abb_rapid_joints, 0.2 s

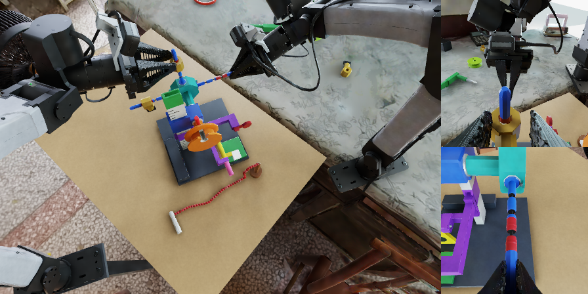R joints 22 96 64 -29 -56 -54, 295 -131 163, -4 87 -49, 100 3 -2, 8. L joints -38 95 68 11 49 11, 286 11 275, 1 -98 -18, -100 -2 4, 31. Camera -83 15 709, 36 -10 -93, -32 -95 -2
T_ROB_R: MoveAbsJ [21.5,95.8,64.4,-28.7,-55.7,-54.1], vmax, fine, tool0;
T_ROB_R: g_MoveTo 7.5;
T_ROB_L: MoveAbsJ [-38.2,95.4,68.2,10.6,49.3,10.9], vmax, fine, tool0;
T_ROB_L: g_MoveTo 30.8;

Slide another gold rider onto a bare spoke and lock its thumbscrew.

T_ROB_R: g_MoveTo 4.8;
T_ROB_L: MoveAbsJ [-39.1,96.3,71.1,10.0,46.8,10.4], vmax, fine, tool0;
T_ROB_L: g_MoveTo 29.7;
